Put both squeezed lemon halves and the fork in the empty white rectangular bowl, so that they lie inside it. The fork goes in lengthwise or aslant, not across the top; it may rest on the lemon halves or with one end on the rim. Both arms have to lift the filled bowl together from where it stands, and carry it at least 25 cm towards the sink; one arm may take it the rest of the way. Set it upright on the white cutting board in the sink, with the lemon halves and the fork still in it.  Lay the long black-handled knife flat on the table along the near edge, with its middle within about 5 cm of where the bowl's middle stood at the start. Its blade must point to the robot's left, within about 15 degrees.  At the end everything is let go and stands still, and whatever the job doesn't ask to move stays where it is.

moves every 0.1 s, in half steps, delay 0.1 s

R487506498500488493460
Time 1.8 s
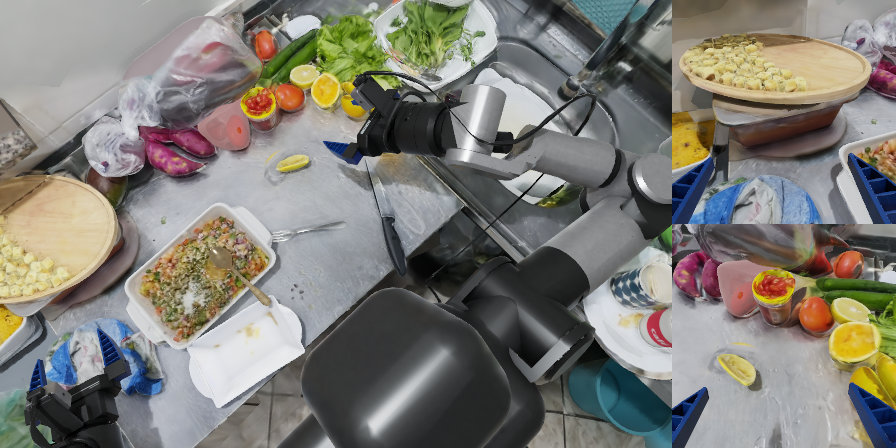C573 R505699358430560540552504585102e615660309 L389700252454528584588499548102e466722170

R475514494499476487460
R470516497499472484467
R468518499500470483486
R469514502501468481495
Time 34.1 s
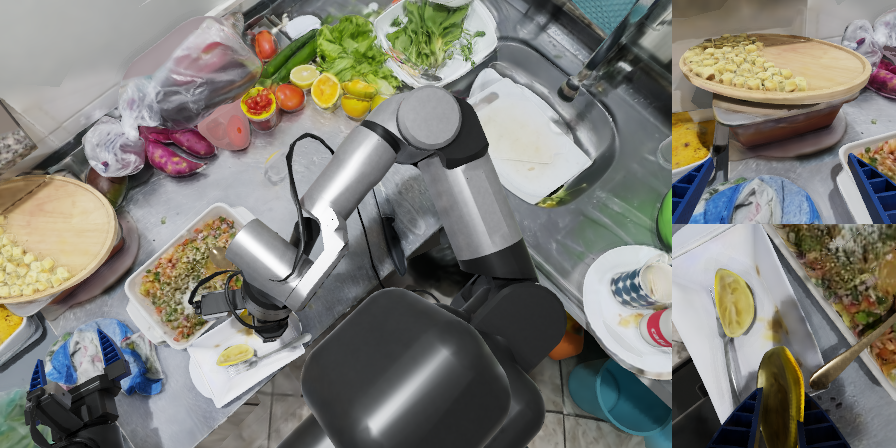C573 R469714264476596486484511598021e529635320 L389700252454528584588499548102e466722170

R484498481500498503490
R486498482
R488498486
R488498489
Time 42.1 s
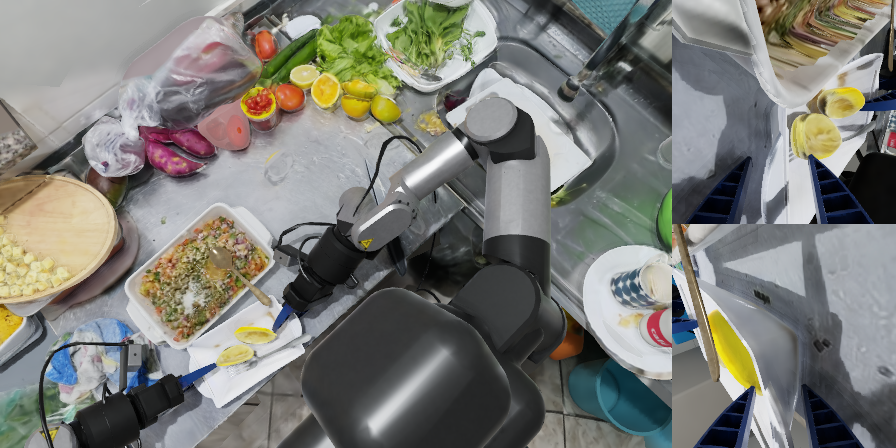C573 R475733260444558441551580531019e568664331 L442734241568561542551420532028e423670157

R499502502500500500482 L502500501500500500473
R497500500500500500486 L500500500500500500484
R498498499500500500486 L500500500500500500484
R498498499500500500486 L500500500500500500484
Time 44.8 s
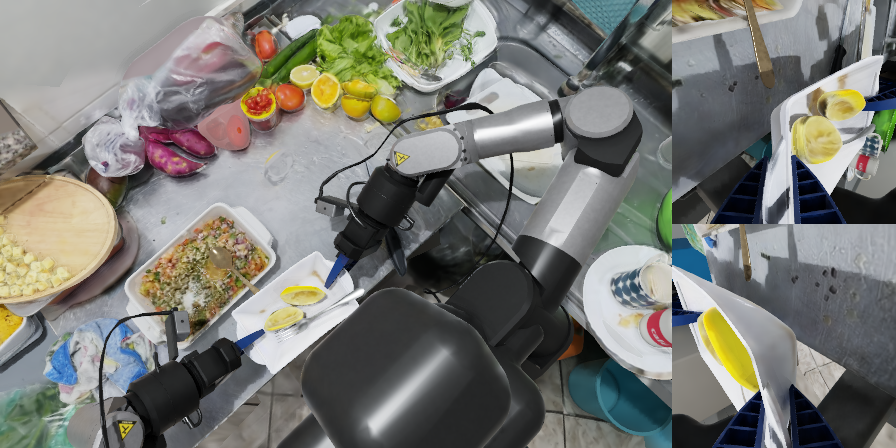C573 R503713281450558436547581536015e596643323 L471713259564560548548420537017e420664161

R540498544498506499490 L542500548500506500490e485548564
R540498544 L542500548502506501490e490546564
R540498544500506500490 L542500548501506498490
R540498544 L542500548501506498490
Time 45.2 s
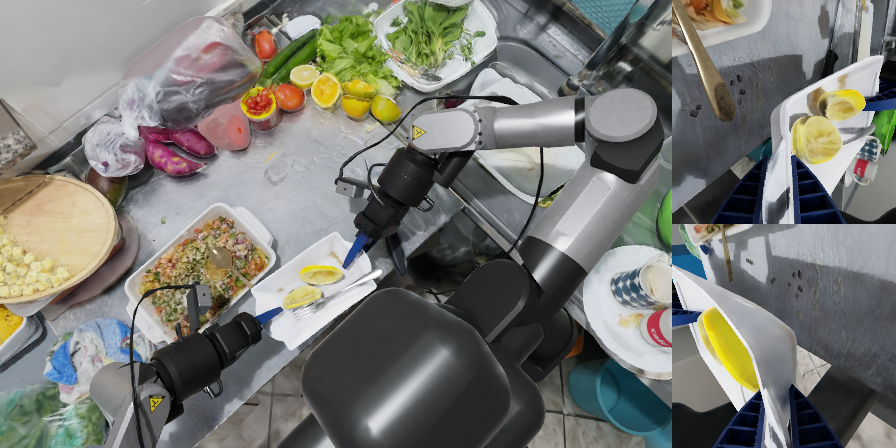C573 R511713290448558438548580535015e601639319 L479713270565560547549420535017e417673174

R540500544498504499490 L543500546500506500490
R540500544498506499490 L543500546
R541500542498506499490 L543500546500506500490
R538498540 L540500544501506498490
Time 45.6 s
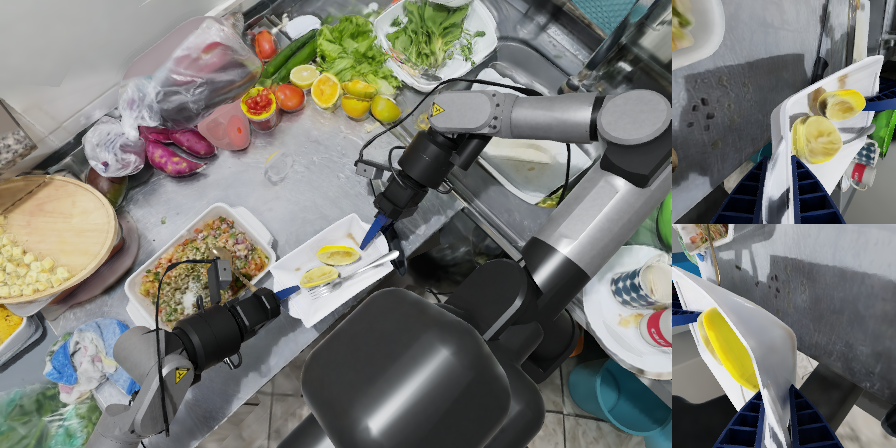C573 R519713300446558439549580534015e603636317 L487714279566560545550420534017e417677187

R531498535 L534500538
R524498528498504499490 L529500529500504500490
R514498515 L518500516
R512498511 L516500512
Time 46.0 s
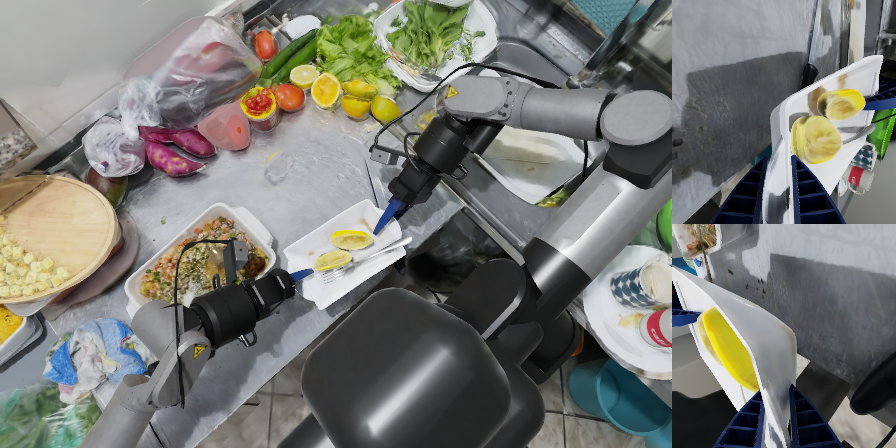C573 R524713305446559440550580533015e604635316 L491714286567560544550420533017e418679196

R513498512 L517500515e501490523
R512498511 L517500515e501486523
R510498510499502502490 L515500511
R508498509 L513500509500504500490
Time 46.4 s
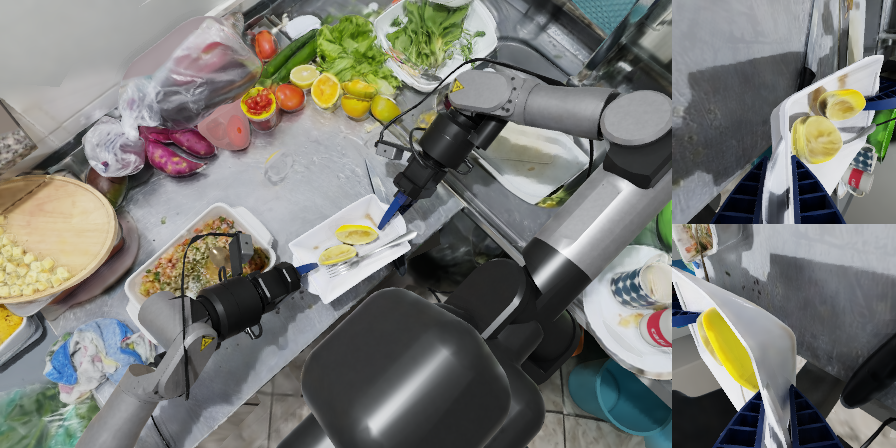C573 R527714308445559440550580532015e604635316 L494714288567560543551420533017e418678200

R507498508 L511500508
R507498508 L511498508
R508498506 L512500507
R506498505 L511500505
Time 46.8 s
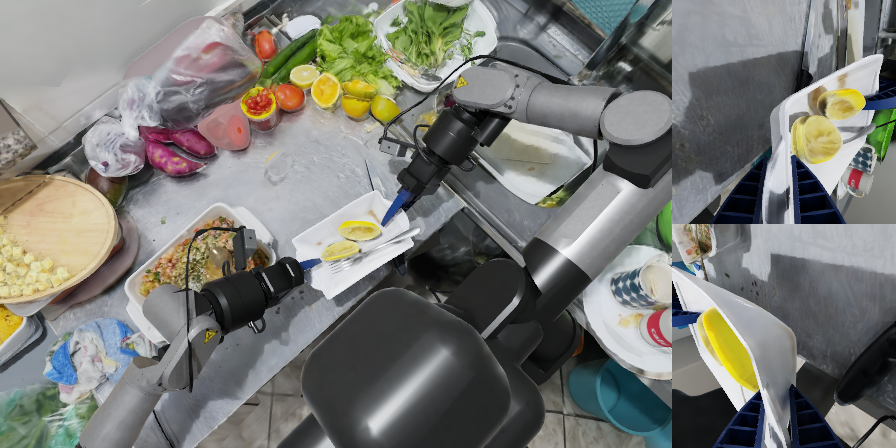C573 R528713310445558441550580532015e604635316 L495714290567560543551420532017e419678202

R503498502 L508500503e497486508
L504500501e496486505
hold
R500498497 L504500498
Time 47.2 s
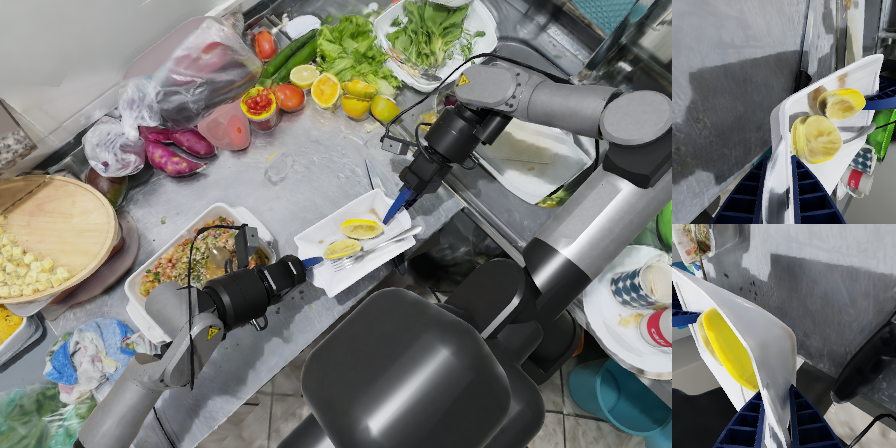C573 R529714310445558441551580532015e604635316 L496714291567560543551420532017e419676203

R500498497 L504500498
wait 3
L503498500500502500520
L503498500500502500520
L500500500500500500515
L497502500
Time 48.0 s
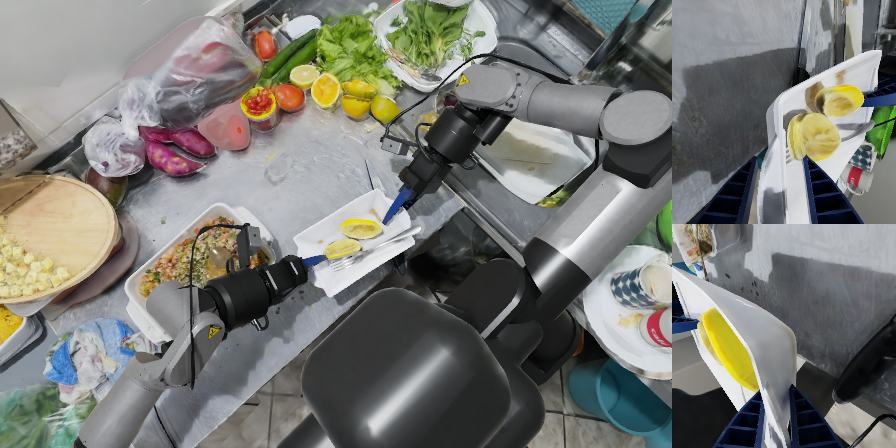C573 R529713310444558440550580531015e604635316 L496713291568560542551420531036e419676203

hold
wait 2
L482486491
L465472480
L456462475
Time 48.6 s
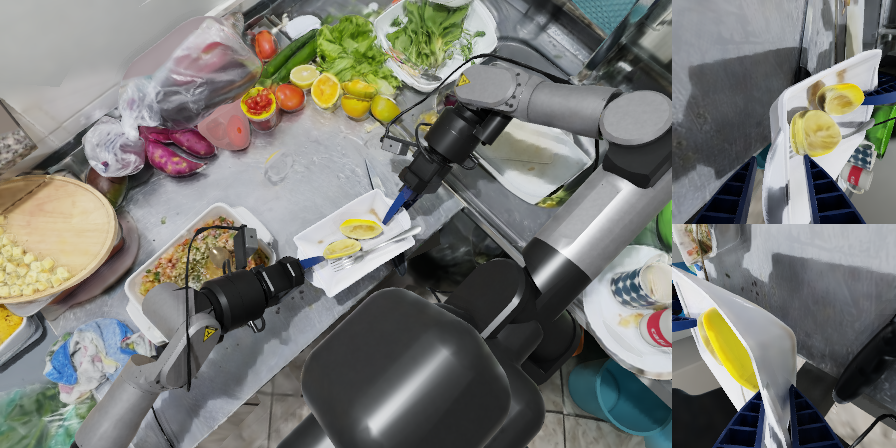C573 R529713310444558440550580531015e604635316 L493711289568560542552420532036e418674200

L456462472
R517500507500510500490 L452470467503498500500
R535502516500520500490 L451480462
R554508525500530497490 L450492456502496501500
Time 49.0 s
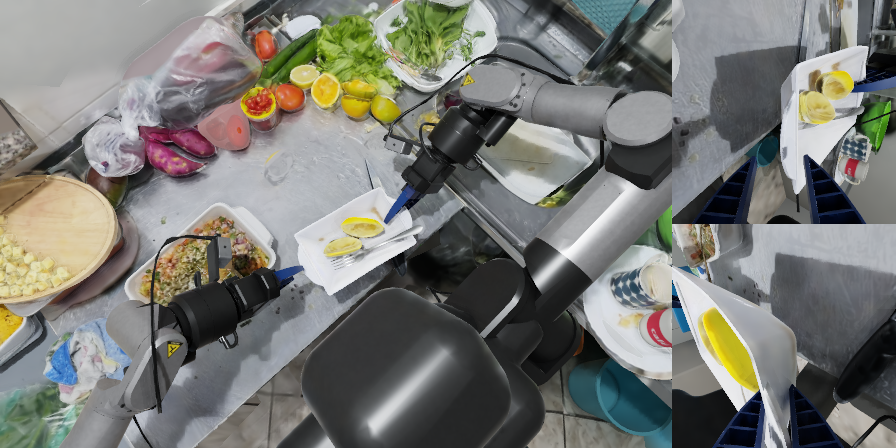C573 R531713312440558444551581529015e605632313 L483705282568560543551420531036e416670190

R563508526500534497490 L453498456503494502500
R567510527498536496490 L454502454505496504500
R567510527498536496490 L452502454505496504500
R569510528500536497490 L450502456504494501500
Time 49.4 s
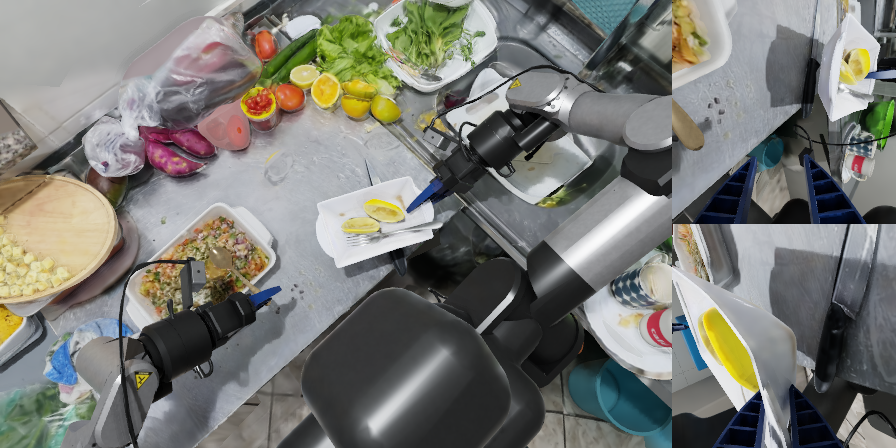C573 R543714317428557460557581515015e608625307 L473705272565560547553420529036e416667176

R567508530500536497490 L453502456504494501500
R569508528498536496490 L452504454
R569508528498536499490 L452504454503496502500
R569510528498536499490 L449504455503494502500
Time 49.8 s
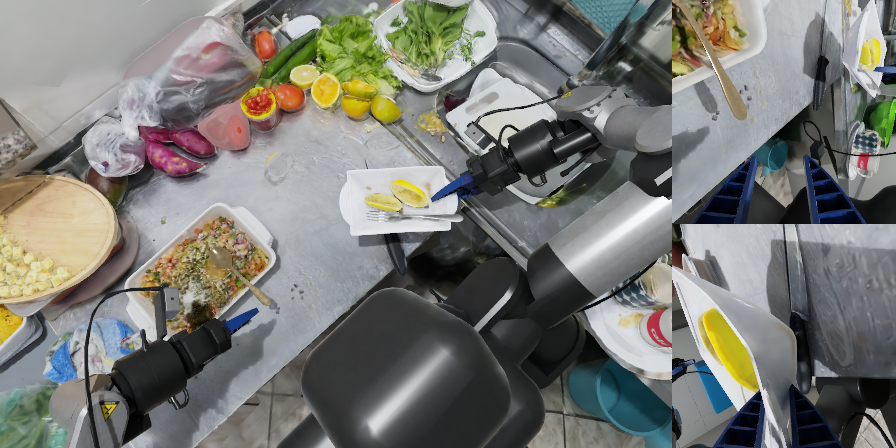C573 R556715324420557480558581500015e610621303 L463706263563559550553420528036e419661163

R569510528498536496490 L450504456503494502500
R567510530500536497490e492494504 L450504456503494502500
R567510530498538499490e490500510 L449504455503494502500
R568516525495538496490 L449504455503494502500
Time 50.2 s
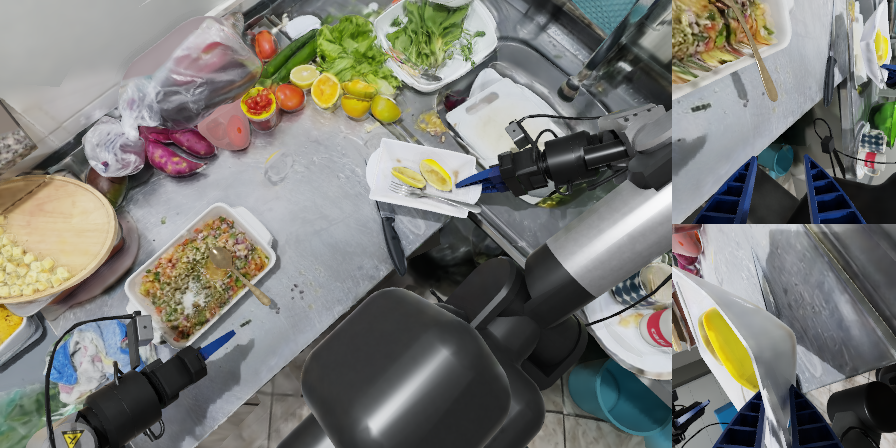C573 R569716331418557502556581484015e610620302 L454706253561558554554420526036e424652153

R567514527497538498490 L449506455502494501500
R563512529498538499490 L449506455502492501500e522438487
R563514526500538497490 L450506453502494501500e517456490
R558514525498538499490e493514520 L450508450502494501500
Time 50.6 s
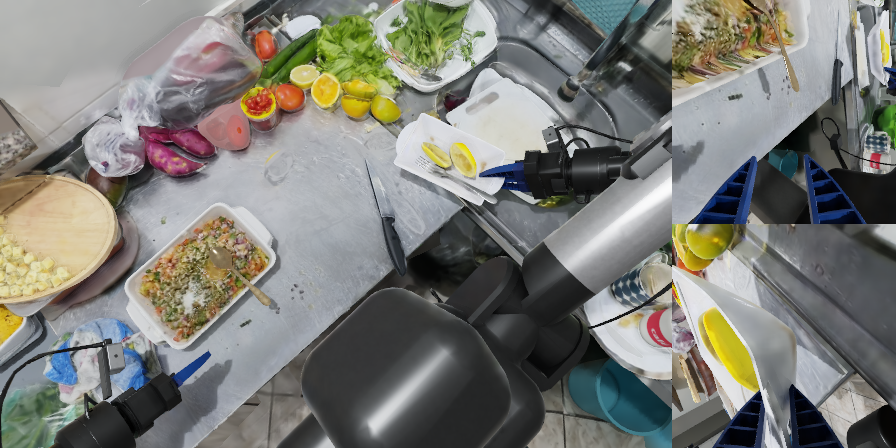C573 R582719338423558525550581468015e610622304 L444706244558558557555420525036e428645148

R555514526498538499490e489518524 L447506451503494502500e522550457
R555518520497536498490 L449502455506494502500
R552516524497536500490 L449500458506494502500
R551514525499538502490 L449502458506494502500
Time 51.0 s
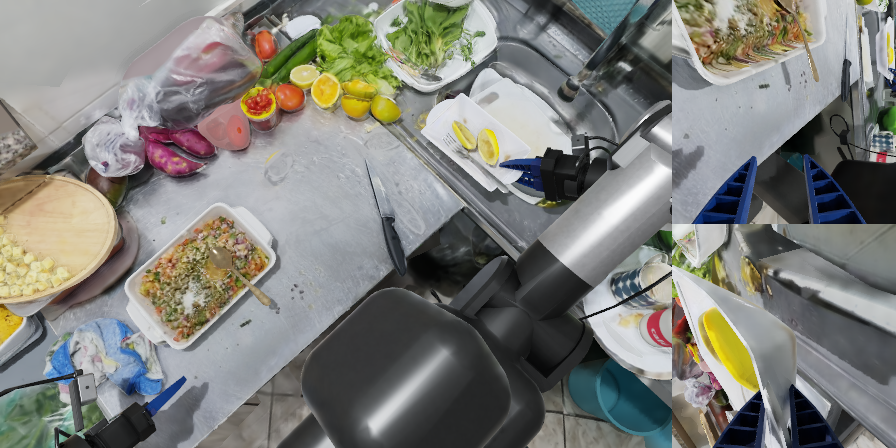C573 R593722345433558546539581456015e609625306 L434707234555557561555420525036e432651141

R551514525498538499490 L448502456505494504500
R551516525498538499490 L449502455503494502500
R551518528498538499490e495514514 L450500456506496502500
R550526530497534498490e494516515 L450500456506496502500
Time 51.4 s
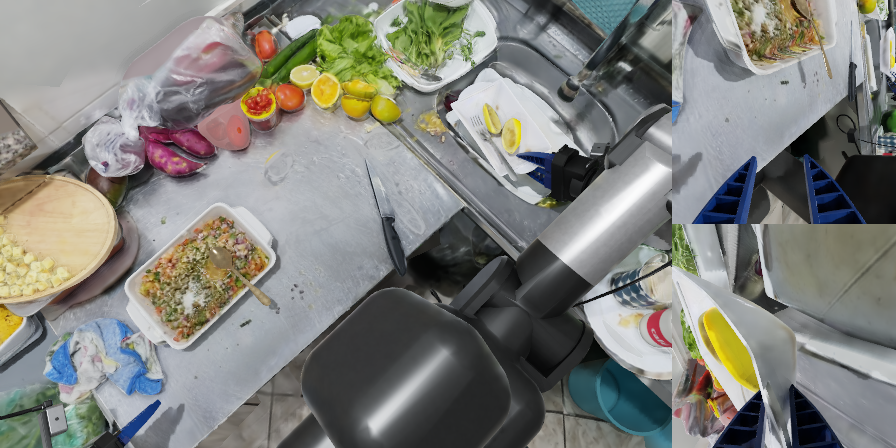C573 R604725351449558564525581446015e610627307 L423708224552556564556421524036e434654139

R549534528495532496490 L450502456504494501500
R540540530495526494490 L471500476e499486502
R527540527495518494490 L492500494e498478503
R515526523498512496490
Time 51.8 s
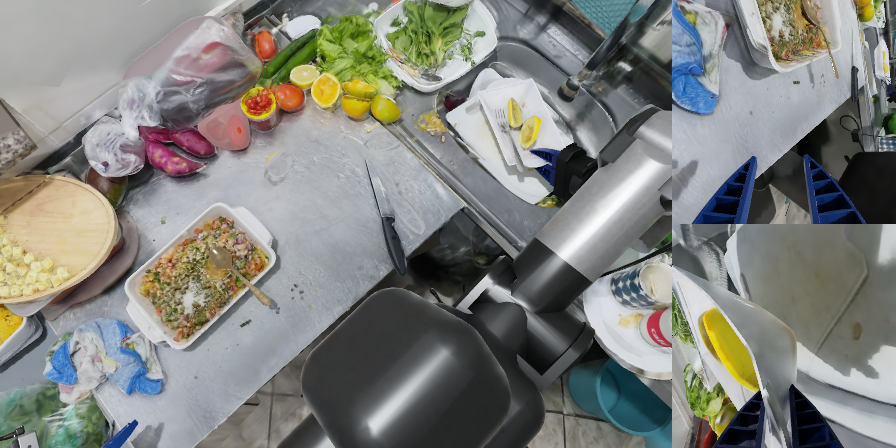C573 R613733357465563570517577439015e610630309 L417708219551555566556420523036e434654138

R511522518498508496490
R509524514498506496490 L499496502
R508522513500504497490 L499496502e498482503
R508516513500504497490 Le498478506
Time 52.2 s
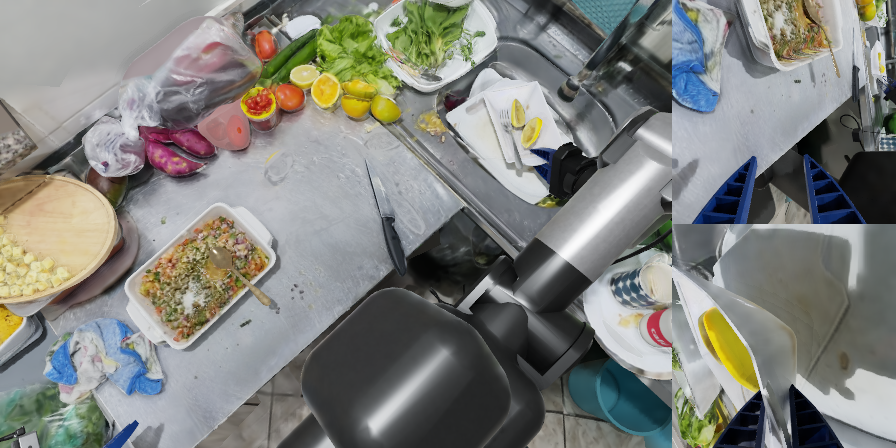C573 R615738360470565570515576437015e610632309 L417708219550555567556420523036e434652139

R506512512
R501508508
R502510504
R502510504
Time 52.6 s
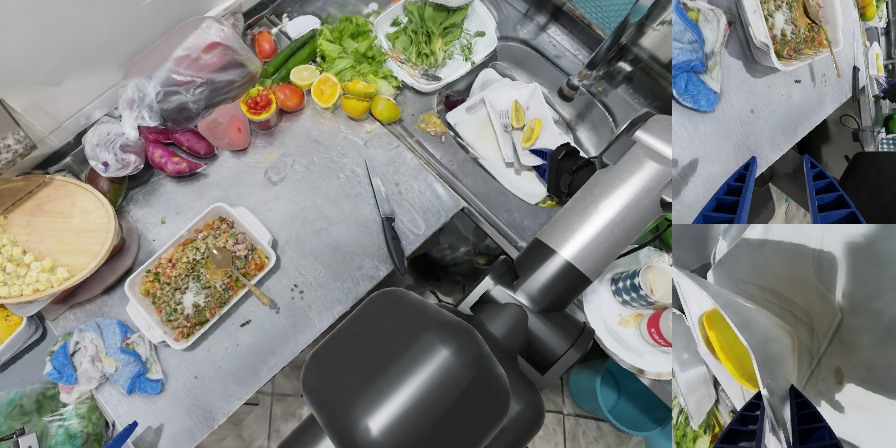C573 R616741360471565570515575436015e611634310 L417708219550555566556421524036e434650139

R502510504
R501508506 Le498480506
R501506506 Le497480508
R502502504
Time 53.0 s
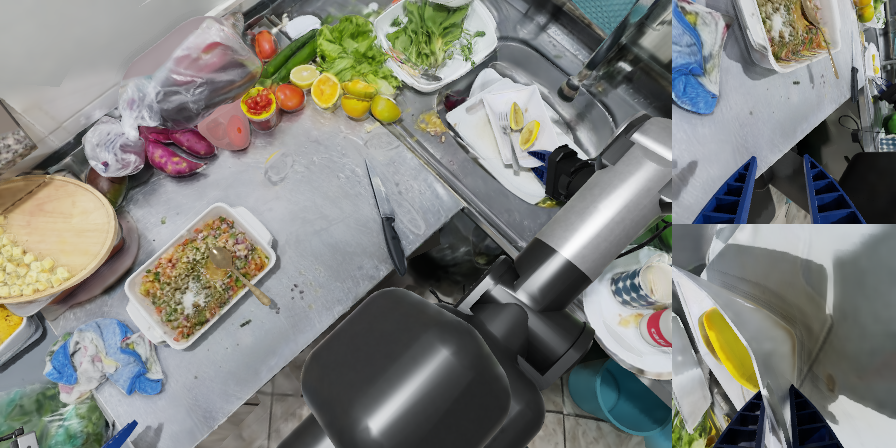C573 R616742361471565570515576436015e611636310 L417708219550555566556421524036e434649140

hold
hold
hold
hold
hold
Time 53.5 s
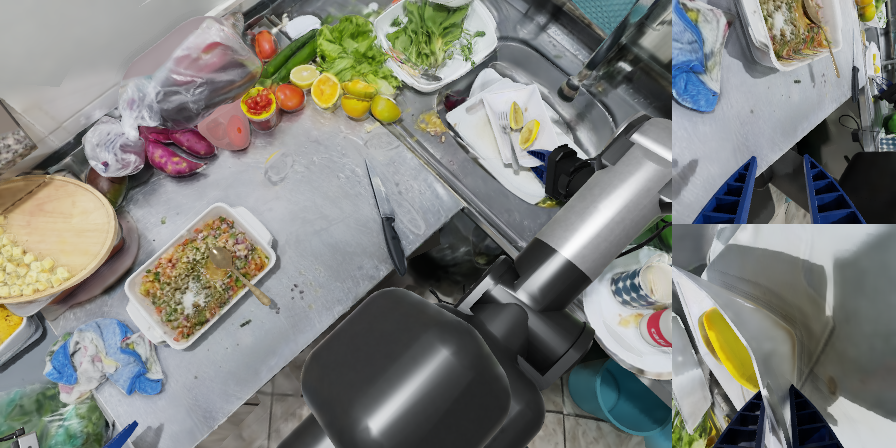C573 R616743361471565571515576437015e611636310 L417708219550555567556420524036e434648140

hold
hold
hold
R500500500498500499518
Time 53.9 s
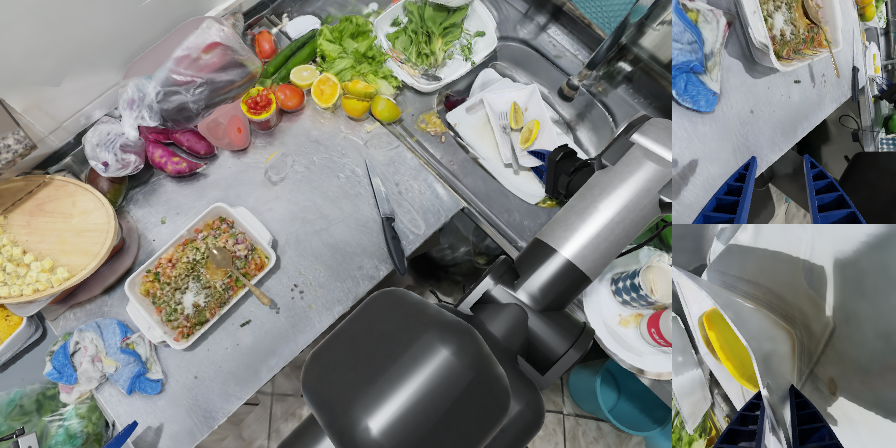C573 R616743361471565571515576437015e611636310 L417708219550555567556420524036e434648140

R500500500498500499518
R499500502500500500513
hold
hold
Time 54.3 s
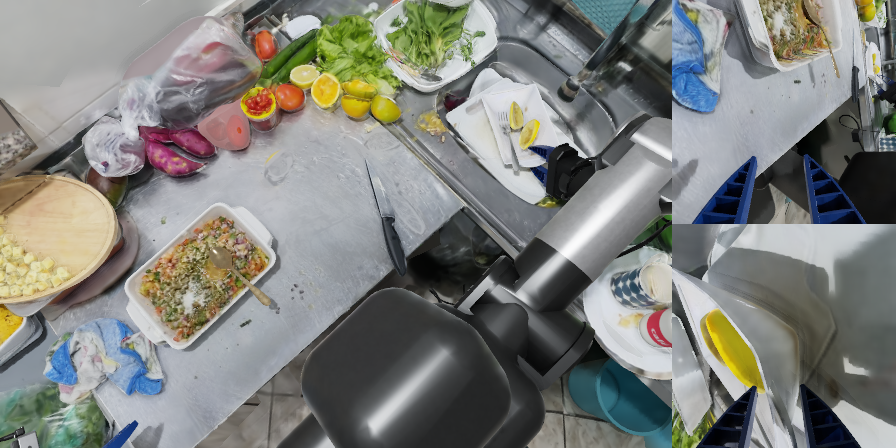C573 R616742361472565570516576437031e611635310 L417708219550555567556420524036e434648140

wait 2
R507484480
R514468463
R520460453
R514456451498500496500
R483462465493496490500
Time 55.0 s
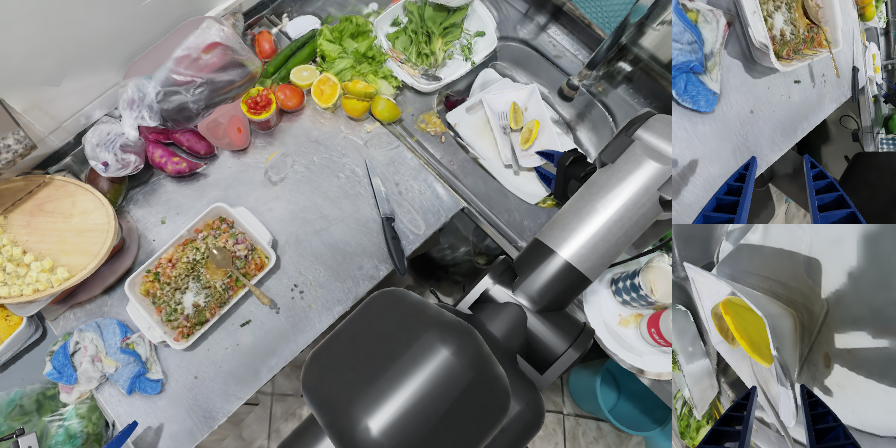C573 R617735353471565570516576437031e609629309 L417708219550555567556420524036e434648140

R457470481489494485500
R437472498491492486500e451432499
R432476502492492487500e447440498
R434482499489492485500
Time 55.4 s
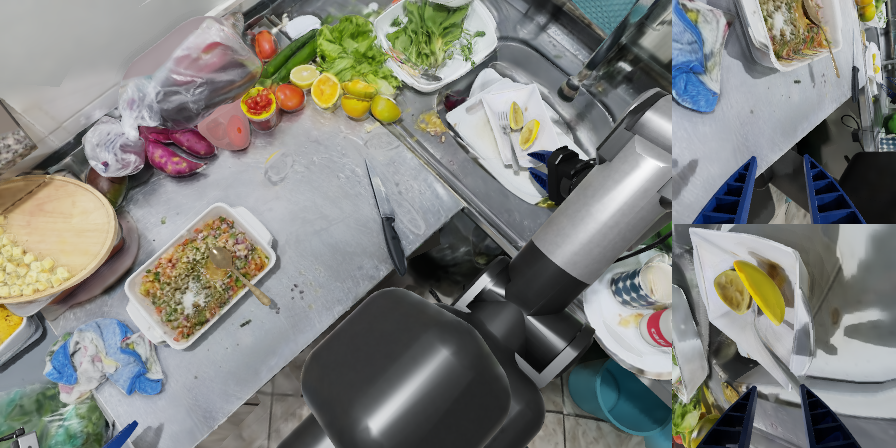C573 R607729351476573564528568432031e601616307 L417708219550555567556420524036e434648140

R433480500489492485500
R432478502491490486500
R430478501492490487500
R431478499491488486519
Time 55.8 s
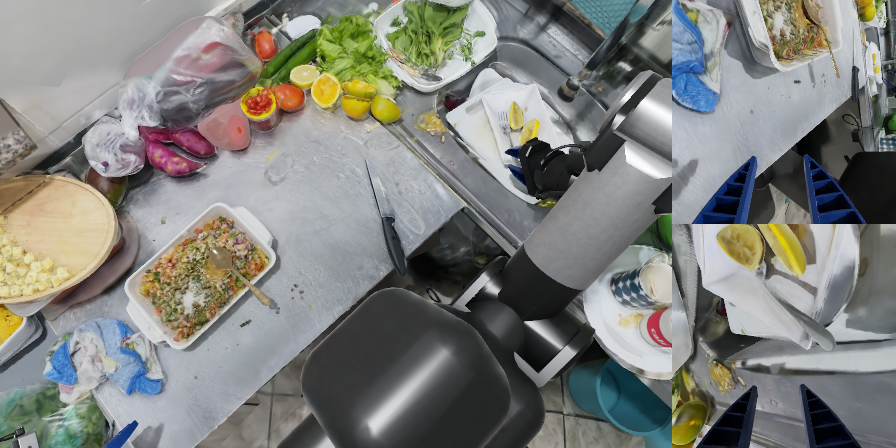C573 R594726351481580557539559429031e590605303 L417708219550555567556420524036e434648140

R429480495491486486519
R430482493491484486510
R431484486489482485500
R435484484489480485500
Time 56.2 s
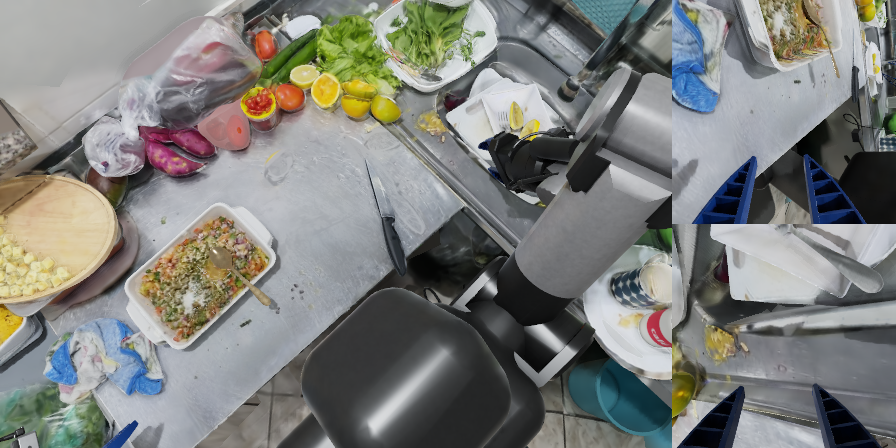C573 R580722349485586548553548430050e579597299 L417708219550555567556420524036e434648140

R435486480489476485500
R435486477491472486500e459478472
R436488473491470486500e475480469
R440492466489468485500
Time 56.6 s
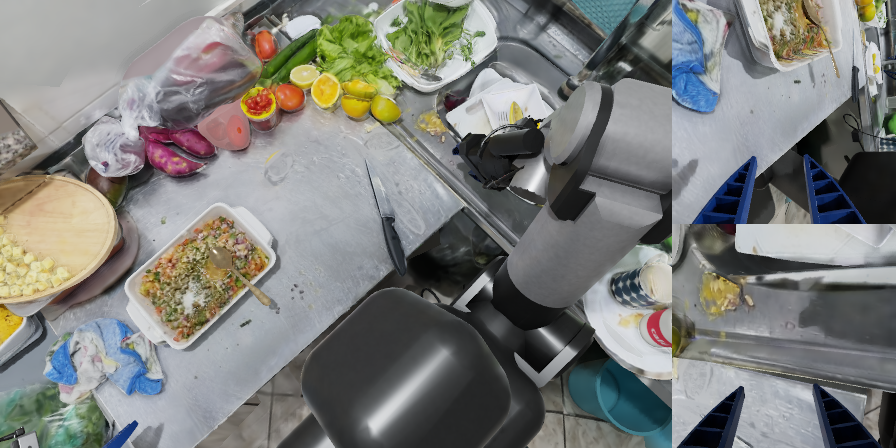C573 R567720344487592537570535438050e569592293 L417708219550555567556420524036e434648140

R440492466491466486500
R449494465491464486500e425492484
R458498459489464487500
R461498459489464487500
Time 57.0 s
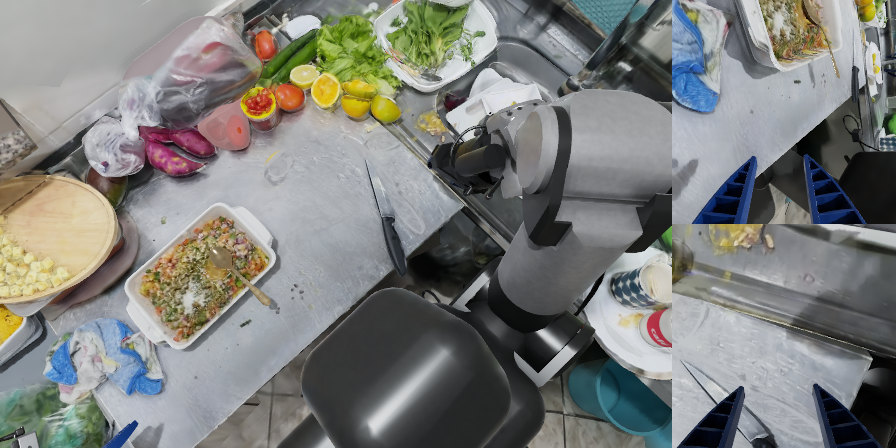C573 R555718336487595527587524457050e559590289 L417708219550555567556420524036e434648140

R462500457489466487500
R464502458489464487500e479496482
R461500459488464489500e502494484
R456498462492464491500
